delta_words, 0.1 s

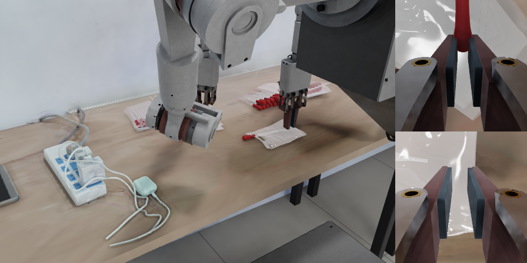R 259 540 970, -1 100 -1, 86 1 51, 12. L 11 538 1014, -1 100 5, 95 2 -31, 8. Camera 569, 0 50 86, 100 1 0

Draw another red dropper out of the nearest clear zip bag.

R right 0 tipaway 0 open 1 L left 14 up 3 away 45 ccw 14 close 5
